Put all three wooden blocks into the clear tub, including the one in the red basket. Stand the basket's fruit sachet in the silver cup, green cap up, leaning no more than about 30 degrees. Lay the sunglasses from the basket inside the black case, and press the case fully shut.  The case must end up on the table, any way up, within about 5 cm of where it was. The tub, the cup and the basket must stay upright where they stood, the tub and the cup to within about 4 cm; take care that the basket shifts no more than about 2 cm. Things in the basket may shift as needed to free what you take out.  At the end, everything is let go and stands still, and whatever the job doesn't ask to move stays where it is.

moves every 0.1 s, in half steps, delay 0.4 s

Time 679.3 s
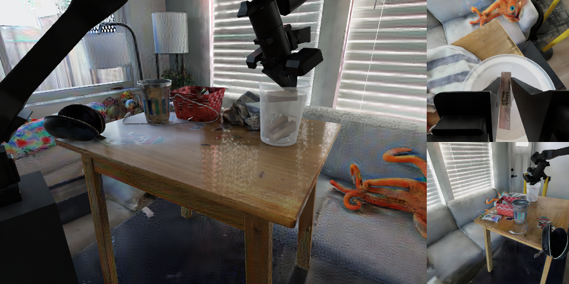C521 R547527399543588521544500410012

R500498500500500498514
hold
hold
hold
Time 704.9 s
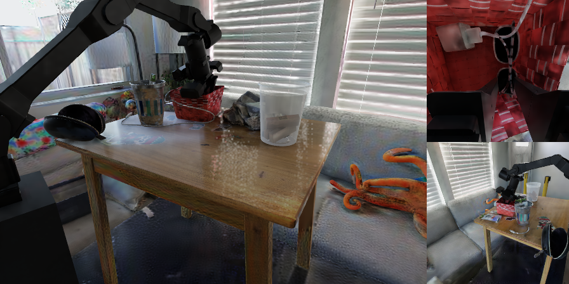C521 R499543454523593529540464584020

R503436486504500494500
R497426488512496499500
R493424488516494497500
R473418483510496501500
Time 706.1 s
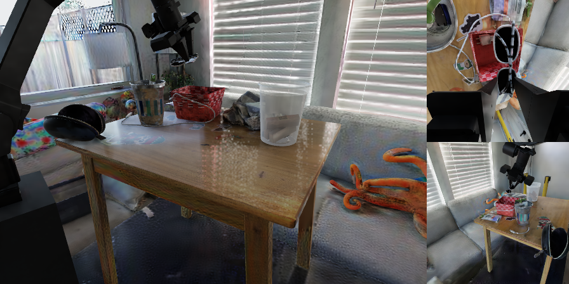C521 R482509443535591524539463584021

R368510451485492521500
R374516452487492519500
R378520456489492517500
R410518465493496512500
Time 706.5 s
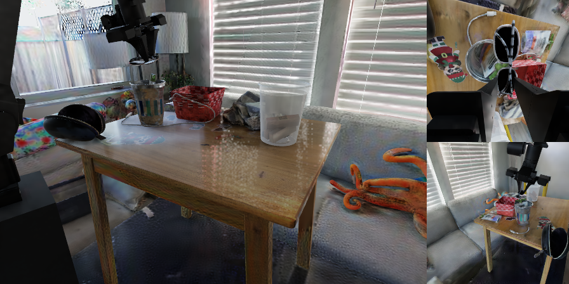C521 R455510433519597516538478590021

R435510477496498508500
R473504489
R490500498
hold
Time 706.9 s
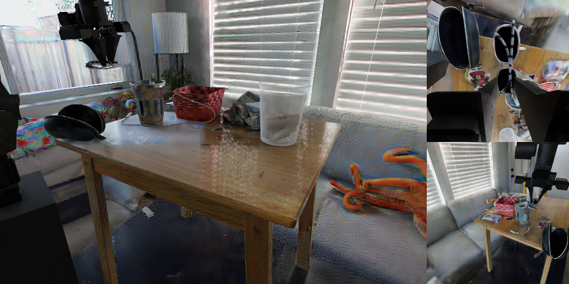C521 R431512424506599508535490593021

hold
hold
hold
R489512475
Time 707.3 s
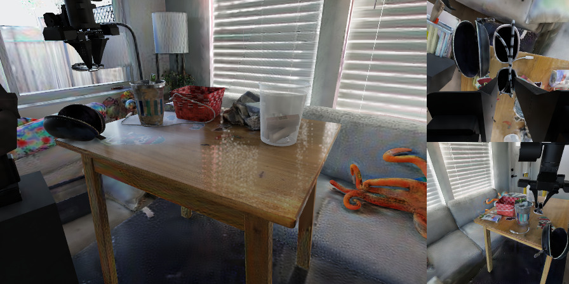C521 R425513422504600507535492593021

R478526453
R469536436
R467536432500502502500
R471544438
R475552447
R485558471
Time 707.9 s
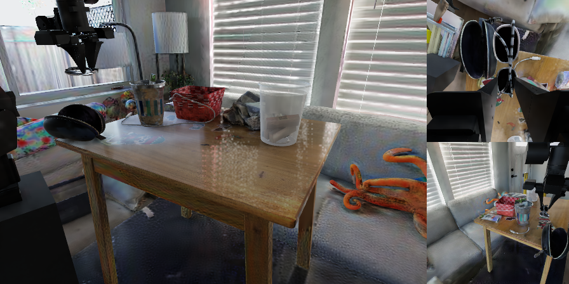C521 R422516416504600507535492593021

R495562490
R500560500
R502558502
R502550504
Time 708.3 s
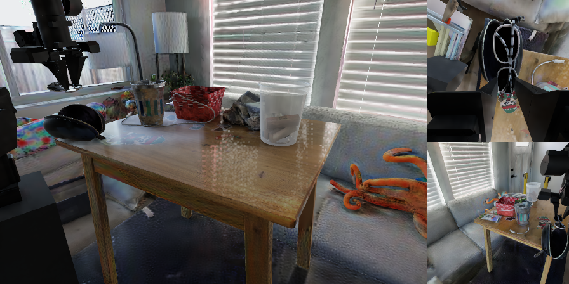C521 R416525404503600507536492593021

R500544504
R500540502
R502540500
R502538502
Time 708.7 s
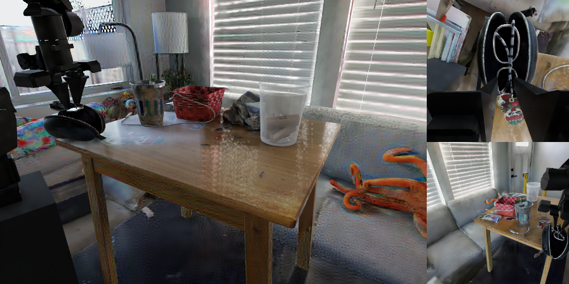C521 R416536404503600507536492593021

R502534504
R500520500500500500514
R500508500500500500506
hold
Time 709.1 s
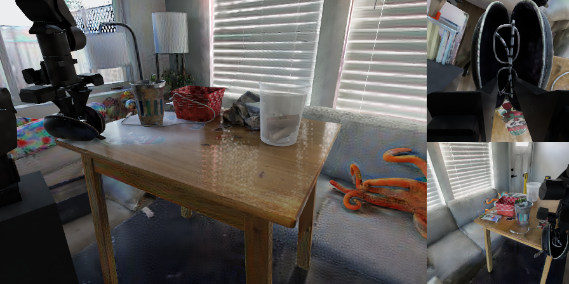C521 R416544404503600507536492593021

R500502498500500500494
R500500500500500500505
hold
hold
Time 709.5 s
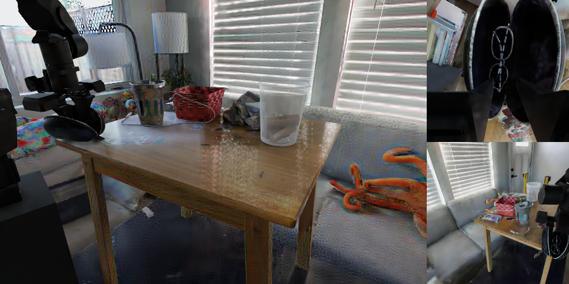C521 R416548405503600508536492593026

hold
hold
hold
hold
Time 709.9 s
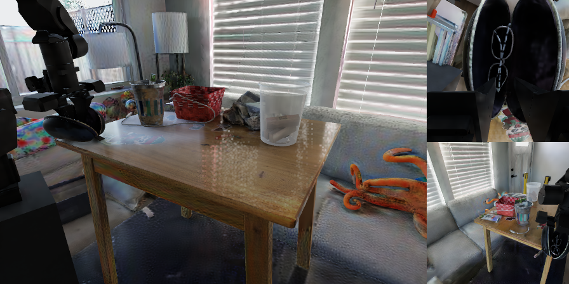C521 R416548404503600508536492593026

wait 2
R500480496
R501458490
R499442490
R499440490
R496440496502502500506
R496442500502502500506
R490464505504504498523
R488484507506504498518
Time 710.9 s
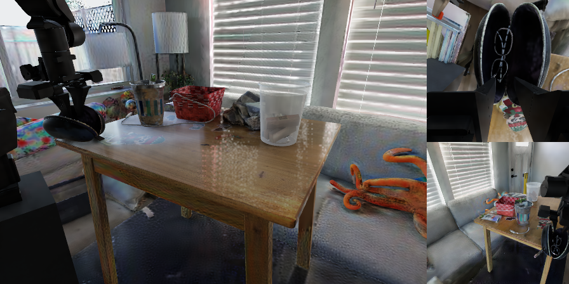C521 R416540403503600507536492593026

R486494509506506496528
R487494511506506496516
R487498511506504498525
R488504509506504498512
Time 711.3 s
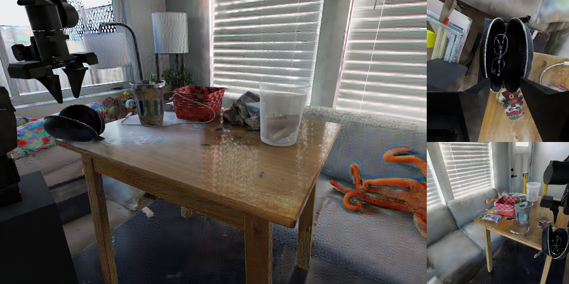C521 R415530403504600509538490592048

R492524506502502498508
R498540504
R502542502
R500534500
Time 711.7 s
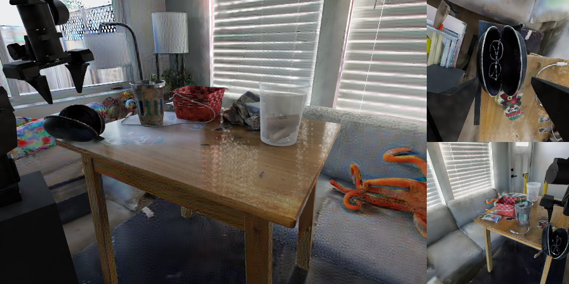C521 R412530405506599513541485590083

R496516496508500498494
R495504488514500495494
R493498486518500493488
R493500484518502491488
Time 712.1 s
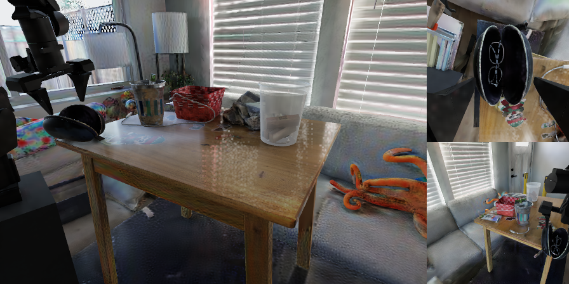C521 R412536406507599514542484590085

R495500486520502491488
R493504484518500491488
R493502486518500493488
R495502488518502493488
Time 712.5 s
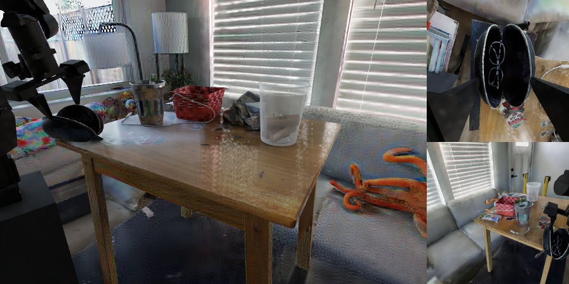C521 R410537404511597524540474588069

R497504488516502493488
R495504488514500493488
R497504490512500495491
R496502494510500497488
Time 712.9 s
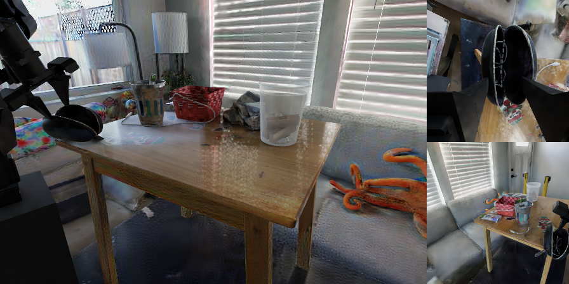C521 R409538401516592536539461583047

R498502496506500498496
hold
hold
hold
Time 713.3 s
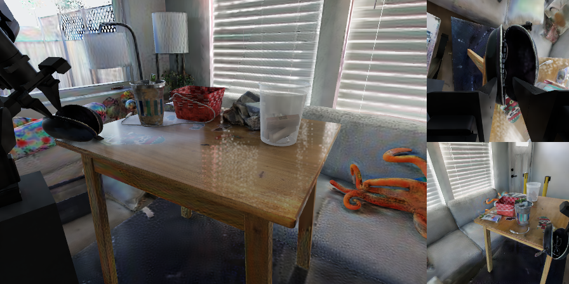C521 R408538398520587544537451579022

hold
hold
hold
hold
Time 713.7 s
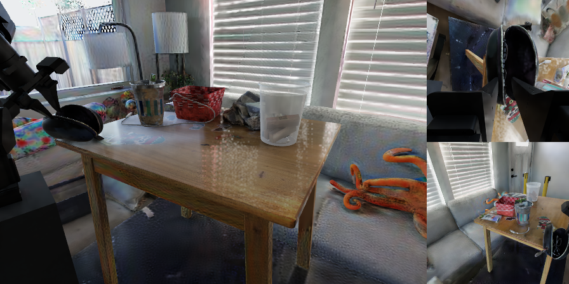C521 R408538398521586546536449578020

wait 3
R498480496500500500506
R496460492500500500506
R500458500492498504518
R504466508482496507514
R509482518471496513525
R511496525465494514516
R511502529463494516526
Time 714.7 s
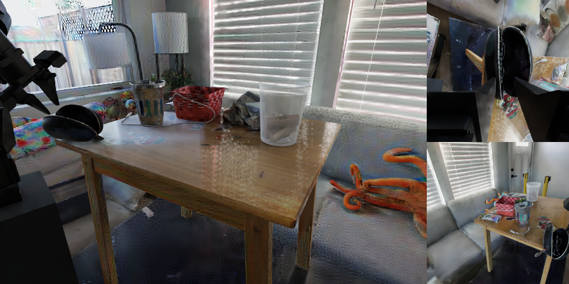C521 R408533397521587546537450578029

R511502529461494514515
R509508524469496512518
R507516520475496511507
R503526510486496505505
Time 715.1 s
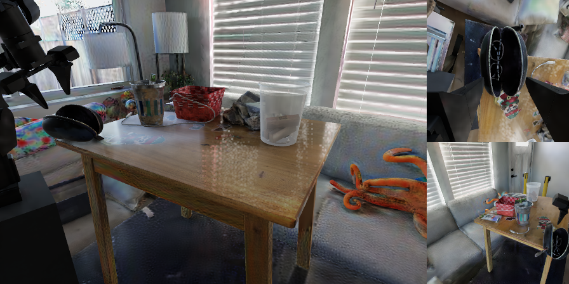C521 R410531401512595528538470588064

R500530506
R498532502
R500530500
R500514500
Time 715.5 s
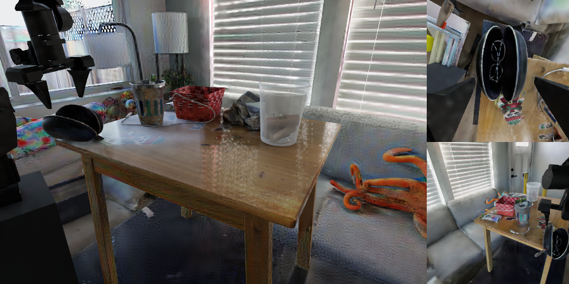C521 R412533406504600508537491593087

R500506500
hold
hold
R498502496502504500500
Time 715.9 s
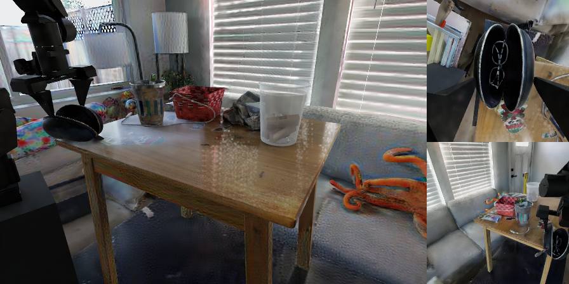C521 R411539406503600507536492593085

R496504494502508500500
R495502490510506497495
R495502490516502493495
R495504488518500493491
R497504490518500493495
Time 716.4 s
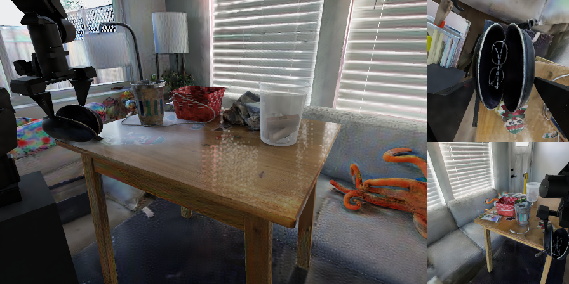C521 R411539406503600508538491592085

R499506490518502491492
R497508490518502491500
R497510488518502491492
R497510488518500491500
